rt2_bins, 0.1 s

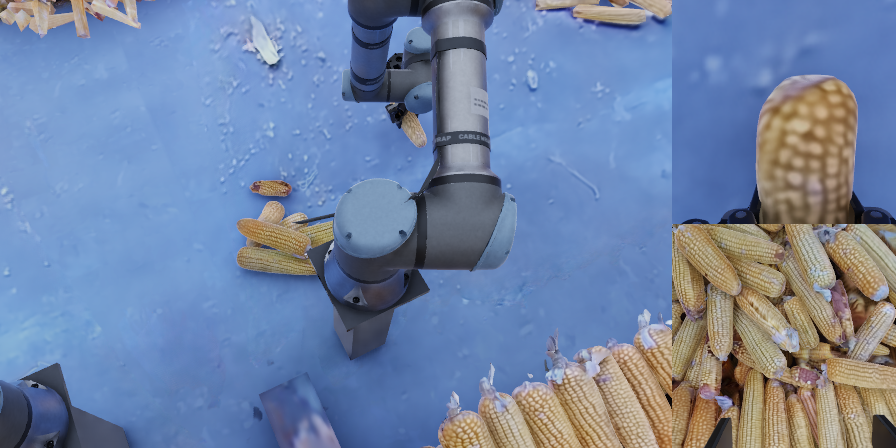R 368 -368 843, 46 -1 -89, 0 -100 1, 87. L -477 697 52, 0 0 -100, 1 100 0, 48. Camera 327 82 1410, -40 20 -90, 44 90 0

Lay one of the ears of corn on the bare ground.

0 128 128 128 128 128 128 0 128 128 125 128 128 128 232
